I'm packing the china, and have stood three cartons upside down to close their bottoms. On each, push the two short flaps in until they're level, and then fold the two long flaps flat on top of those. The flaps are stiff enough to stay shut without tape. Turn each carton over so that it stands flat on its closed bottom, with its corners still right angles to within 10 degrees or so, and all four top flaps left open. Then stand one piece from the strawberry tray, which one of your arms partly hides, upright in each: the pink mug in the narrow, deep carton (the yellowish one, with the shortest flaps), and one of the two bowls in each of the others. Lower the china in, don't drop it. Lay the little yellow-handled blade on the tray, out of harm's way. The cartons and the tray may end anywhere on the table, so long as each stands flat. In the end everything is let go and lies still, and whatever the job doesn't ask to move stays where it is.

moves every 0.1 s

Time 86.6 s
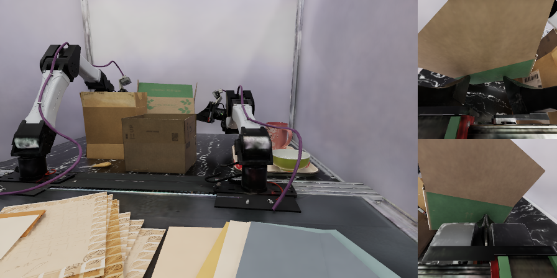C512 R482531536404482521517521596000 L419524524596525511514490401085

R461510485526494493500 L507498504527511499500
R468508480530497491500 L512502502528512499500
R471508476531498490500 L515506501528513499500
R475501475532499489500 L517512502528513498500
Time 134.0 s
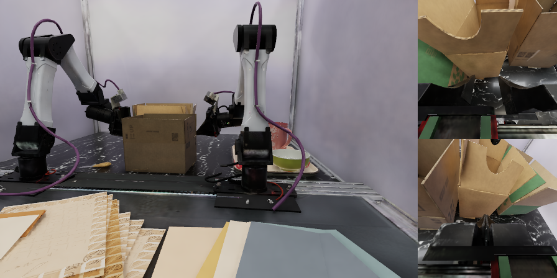C512 R488538475404515525519463591000 L427542483596527494492507401060

hold
R494503500498501501500 L502498500497502500500
R489503501497502502500 L504496500493504501500
R484506499495502502500 L507495505492505501500
R479509494495501502500 L509497506492505501500
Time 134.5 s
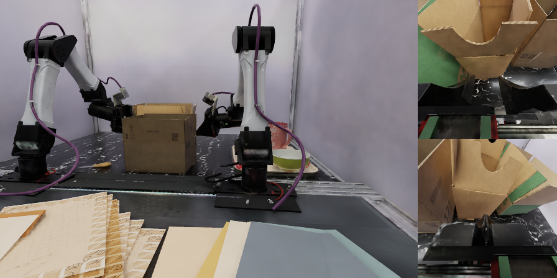C512 R486539477405515527521466592000 L428540487596528492491504401060

R479509490495499502500 L511498501494504500500
R481508489496499502500 L515499496496503499500
R483503487498496502500 L518495489497504495500
R482499484500493502500 L519491486497505493500
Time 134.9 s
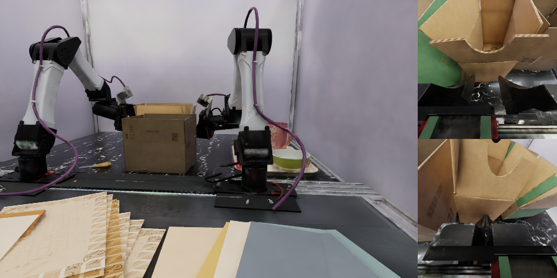C512 R482541475404514525520469593000 L431539488596527489488501401060

R487498488499493502500 L514492485498504494500
R491498492499495501500 L508494484498502497500
R492497496499495501500 L507493482498502497500
R493495499499495501500 L506491479498502497500
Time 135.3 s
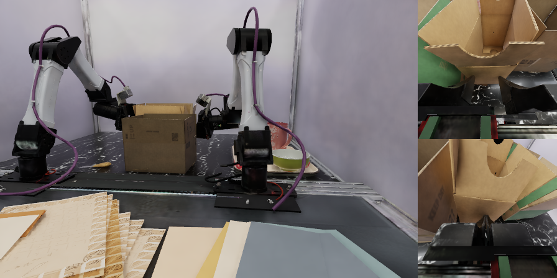C512 R481541475404514524519469593000 L432539487596525488487502401060

R493492502500496501500 L506490479499502498500
R493490505501496502500 L506489478499503498500
R493490504503496502500 L507491480499503498500
R493492502503496501500 L506496484498503499500
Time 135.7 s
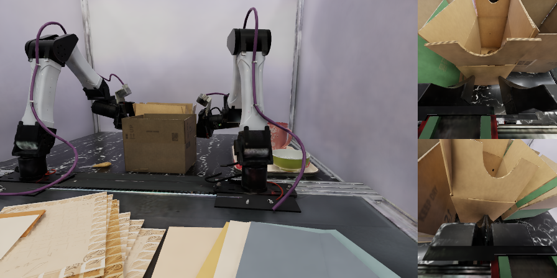C512 R481541477404515524519471594000 L432537486596524489488503401060

R494495499503497501500 L505501484497502499500
R495498498503497501500 L504504485497502500500
R496500498502498501500 L504507486497502500500
R496502498502498501500 L503508489498501501500
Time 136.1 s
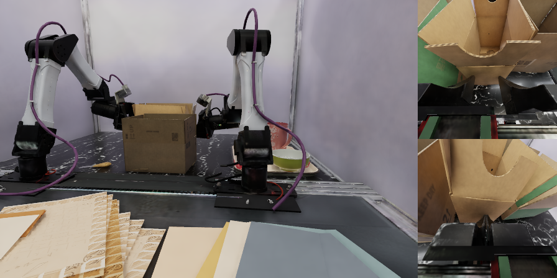C512 R481541477404515524519471594000 L432538485596524489488502401060

R496501498502498501500 L503507489
R496499497502498501500 L503506489
R496498497502498501500 L504504490
R495497497502498501500 L504503491
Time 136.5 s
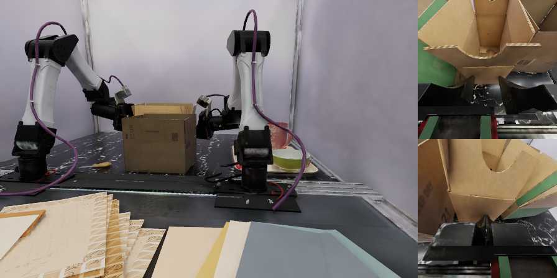C512 R481542478404515525520471594000 L431538484596525489488501401060

R496497497502498501500 L504503491
R496497497502498501500 L504503491
R496497496502498501500 L503502491
R496498496 L503501492
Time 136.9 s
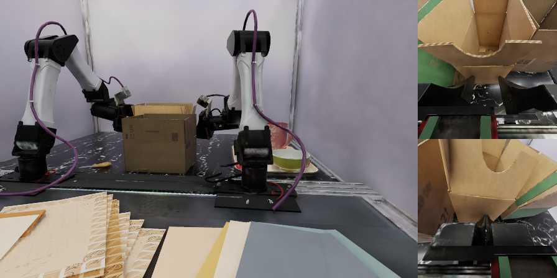C512 R481542478404514525520470593000 L431539484596525489488501401060

R496498496 L504500494
R496499496 L504500495
R496499496 L504499496
R496499496 L504499496
